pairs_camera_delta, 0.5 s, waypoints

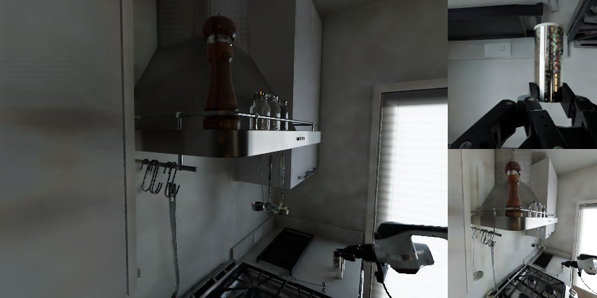R 553 503 1044, -67 31 67, -70 4 -72, 31. Camera 796, 0 -100 -8

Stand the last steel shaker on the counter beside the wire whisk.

position x=+29 y=+68 z=+48 rotation rx=+1.5 ry=+3.5 rz=+0.6 grip=-30
